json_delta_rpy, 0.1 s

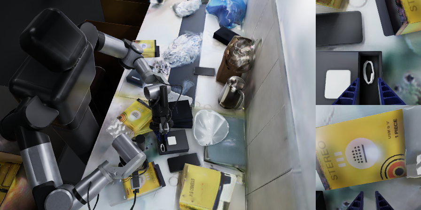R 321 -198 138, 0 0 -100, -93 -36 0, 17. L 414 3 91, 21 -55 -81, -93 -36 0, 28. Camera 491 -474 1159, -11 54 -84, 98 21 0

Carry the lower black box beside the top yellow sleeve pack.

{"right": {"position": {"x": 4.5, "y": 10.3, "z": -3.7}, "grip": 0.18}, "left": {"position": {"x": -0.1, "y": 11.2, "z": 5.4}, "rotation": {"roll": 0.3, "pitch": 0.2, "yaw": -0.1}, "grip": 0.42}}
